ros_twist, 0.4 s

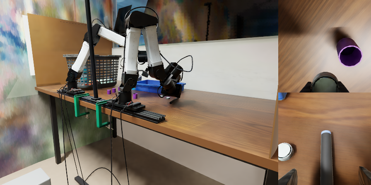R 321 -334 40, 83 16 -54, 19 -98 -1, 53. L 239 -84 83, 3 -4 -100, -80 -60 0, 20. Camera -519 -792 242, 74 64 -20, 66 -75 0

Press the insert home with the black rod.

right_twist: {linear: {x: 0.000, y: 0.000, z: 0.000}, angular: {x: 0.00, y: 0.00, z: 0.00}}
right_gripper: {position: 0.054}
left_twist: {linear: {x: -0.012, y: -0.013, z: -0.030}, angular: {x: 0.04, y: 0.03, z: -0.03}}
left_gripper: {position: 0.014}
